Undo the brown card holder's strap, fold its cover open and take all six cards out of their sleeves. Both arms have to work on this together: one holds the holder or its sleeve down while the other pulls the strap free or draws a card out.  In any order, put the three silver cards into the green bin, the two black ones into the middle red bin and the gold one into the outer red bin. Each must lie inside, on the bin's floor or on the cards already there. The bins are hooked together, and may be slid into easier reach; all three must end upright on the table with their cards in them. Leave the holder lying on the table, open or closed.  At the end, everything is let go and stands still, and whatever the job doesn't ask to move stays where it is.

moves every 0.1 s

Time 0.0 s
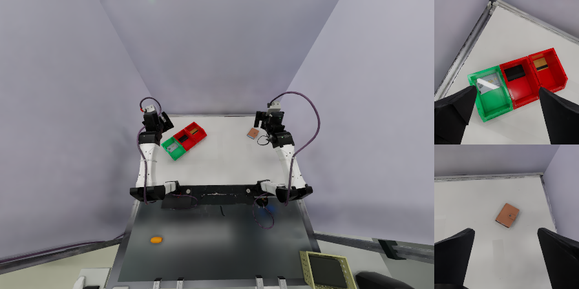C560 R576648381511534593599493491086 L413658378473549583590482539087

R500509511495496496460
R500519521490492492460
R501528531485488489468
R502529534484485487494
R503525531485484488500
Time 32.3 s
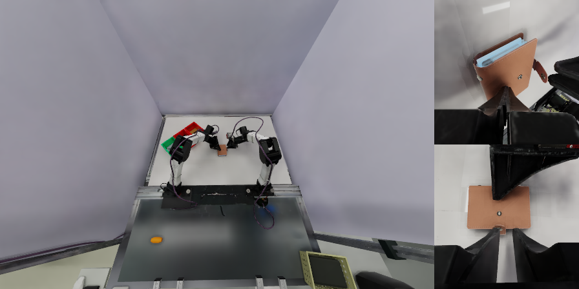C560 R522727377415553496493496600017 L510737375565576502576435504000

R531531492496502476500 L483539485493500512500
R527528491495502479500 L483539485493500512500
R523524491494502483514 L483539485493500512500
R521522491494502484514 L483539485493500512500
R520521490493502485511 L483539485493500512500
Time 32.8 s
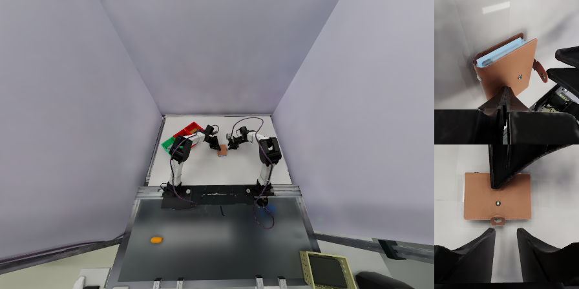C560 R524730378419559497492495600029 L510737375565576502576435504000

R520520490493502486500 L483539485493500512500
R518519491493502487500 L483539485493500512500
R516517492494502489500 L483539485493500512500
R514507494494502491500 L483539485493500512500
R512497496494502493500 L483539485493500512500
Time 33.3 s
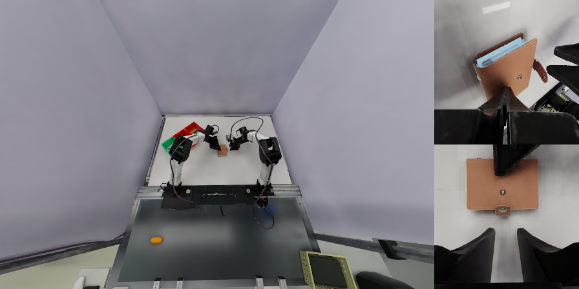C560 R528731376425566496493499600030 L510737375565576502576435504000

R508494499489506496514 L483539485493500512500
R504495501484510498514 L483539485493500512500
R502500499479514500510 L483539485493500512500
R501505497474517500500 L483539485493500512500
R500504496472518501500 L483539485493500512500
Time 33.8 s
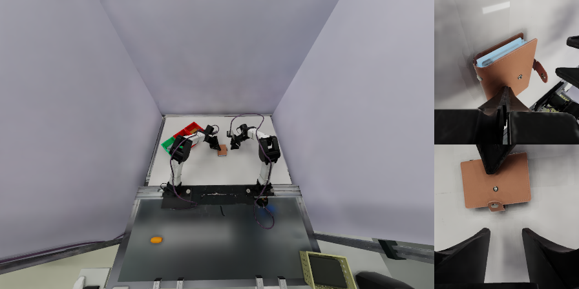C560 R530729379426567494504513599043 L510737375565576502576435504000

R497501498472518502500 L483539485493500512500
R496499499472519504500 L483539485493500512500
R494498498472519504500 L483539485493500512500
R494498497472519505500 L483539485493500512500
R493498498472518505500 L483539485493500512500
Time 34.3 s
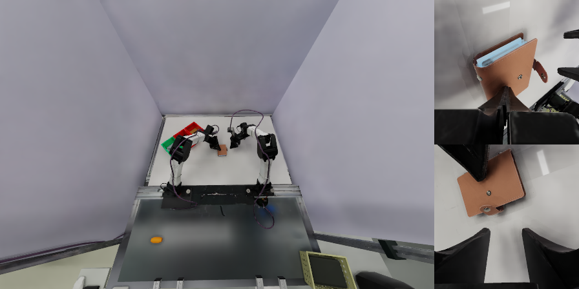C560 R529730381425565492524538589043 L510737375565576502576435504000

R493497498472518505500 L483539485493500512500
R494497499472519505500 L483539485493500512500
R494497498472519505500 L483539485493500512500
R493497499472519505500 L483539485493500512500
R493497500472518505500 L483539485493500512500
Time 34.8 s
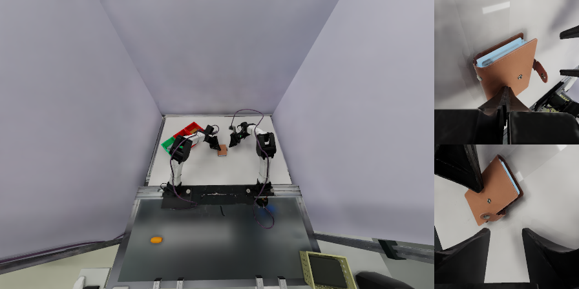C560 R529730383422562491540561569043 L510737375565576502576435504000

R493497501472518505500 L483539485493500512500
R493497500472518506500 L483539485493500512500
R494496500472519506500 L483539485493500512500
R493496501473519506500 L483539485493500512500
R493496503474518505500 L483539485493500512500
